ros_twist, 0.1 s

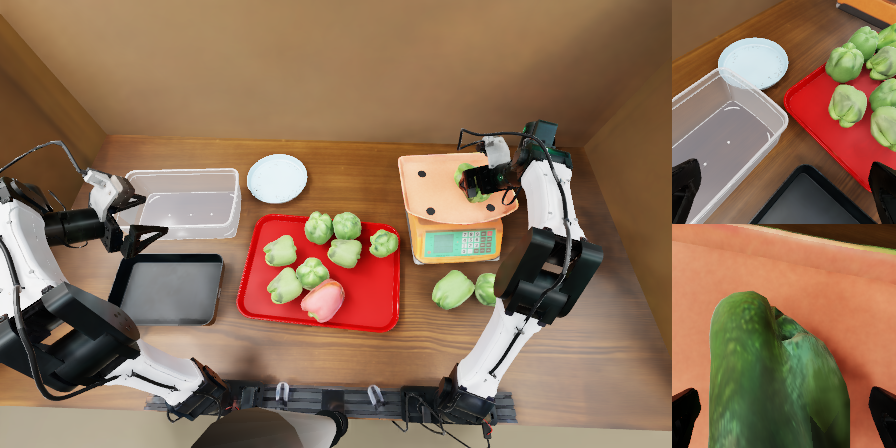R 511 -366 150, 48 16 -86, 29 -96 -1, 93. L 318 375 272, 54 -60 -59, -73 -69 3, 96. Camera -4 -12 845, 48 2 -88, 3 -100 0

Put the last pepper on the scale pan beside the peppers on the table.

right_twist: {linear: {x: 0.008, y: -0.004, z: -0.002}, angular: {x: 0.00, y: -0.03, z: -0.01}}
right_gripper: {position: 0.088}
left_twist: {linear: {x: 0.000, y: 0.000, z: 0.000}, angular: {x: 0.00, y: 0.00, z: 0.00}}
left_gripper: {position: 0.096}
